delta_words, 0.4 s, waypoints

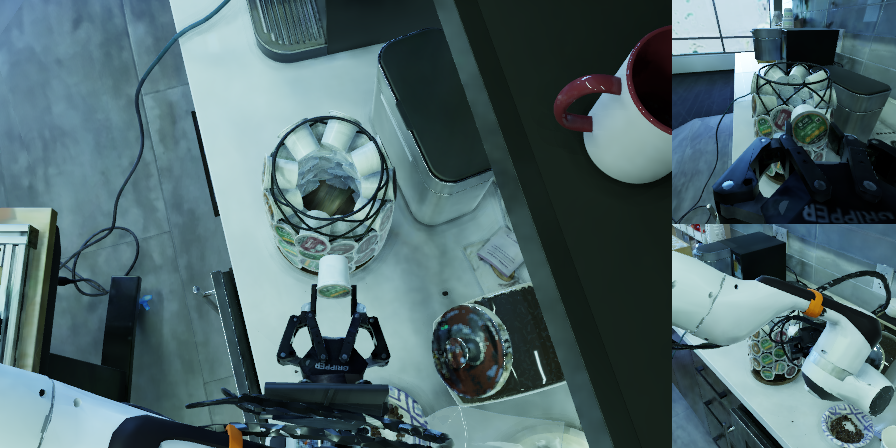R -2 904 161, 1 23 97, 100 3 -1, 48. Camera 1157, 0 96 27, 100 0 0

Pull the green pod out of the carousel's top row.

R left 74 up 8 away 21 cw 24 tipright 2 close 10
